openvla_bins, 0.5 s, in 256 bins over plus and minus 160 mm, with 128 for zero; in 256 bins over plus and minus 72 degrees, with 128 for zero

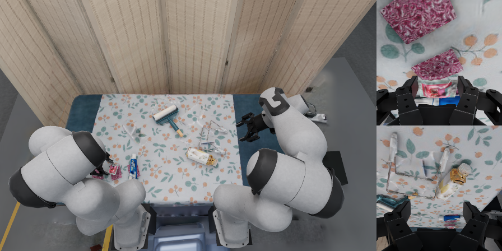R 259 34 1082, -65 40 65, 5 87 -49, 72. L -424 224 1145, 40 50 76, 15 -86 49, 55. Camera 1177, 1 -49 -87

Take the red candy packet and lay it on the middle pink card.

178 117 122 127 125 128 215 128 127 128 128 128 128 134
